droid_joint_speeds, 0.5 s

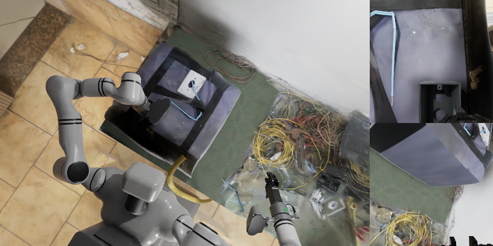R joints -7 72 -28 -113 -80 -107 78, 286 -367 476, 64 29 -71, 66 25 71, 24. L joints -79 -60 121 92 75 104 -147, 297 165 418, 0 1 -100, -99 16 0, 2. Camera 124 -112 1520, 19 11 -98, 46 -89 -1

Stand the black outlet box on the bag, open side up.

[0.35, -0.27, -0.40, -0.01, -0.11, 0.04, -1.22, 0.61, 0.03, -0.08, 0.01, 0.08, 0.07, -0.06, -0.69, 1.00]
